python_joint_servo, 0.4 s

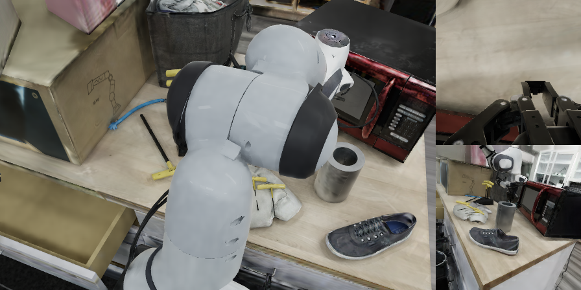R joints -7 15 -3 -117 6 142 -8, 627 -104 106, 18 2 -98, 12 99 4, 21. Camera -151 -93 854, 62 22 -76, 33 -94 -1
arm.servo_j([-0.126, 0.256, -0.053, -2.044, 0.099, 2.480, -0.134])
arm.gripper.move(0.021)

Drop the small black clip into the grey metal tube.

arm.servo_j([-0.210, 0.063, -0.090, -2.025, 0.092, 2.174, -0.236])
arm.gripper.move(0.000)
